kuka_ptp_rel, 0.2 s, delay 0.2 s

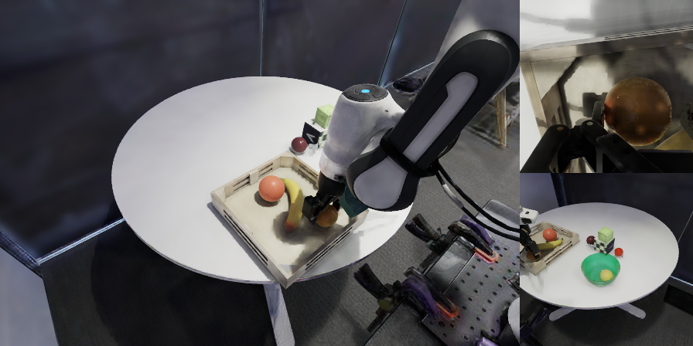R joints 11 22 1 -146 -2 171 21, 437 95 37, 1 0 -100, 10 99 0, 74. Camera 216 478 597, 55 -44 -71, -61 -79 1

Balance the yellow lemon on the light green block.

PTP_REL {A1 0.74, A2 -6.10, A3 -4.55, A4 -1.11, A5 -3.58, A6 -3.71, A7 9.82}
GRIP(75.0)
